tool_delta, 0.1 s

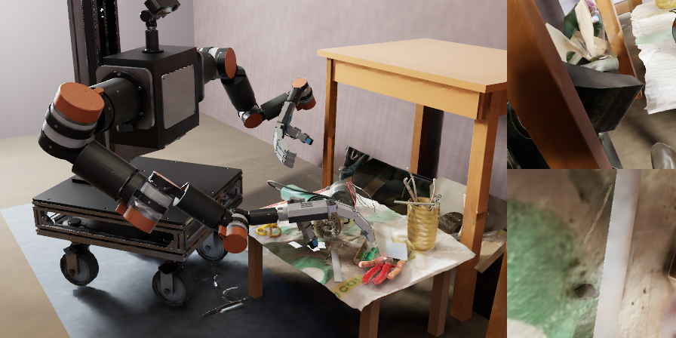R 225 821 1605, 23 96 -15, -78 28 56, 134, tips -101 -38 148, -160 -196 130, -130 -212 129, -102 -232 126. L 210 729 2291, 89 33 -30, -33 2 -95, 145, tips -104 35 147, -157 205 127, -127 222 126, -95 235 127. Camera 854, 0 34 94, 100 0 0

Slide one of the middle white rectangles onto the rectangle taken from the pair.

R501501499500501500501t499499500m500501500r500501500 L500500500500500500499t500500500m500500500r500500500
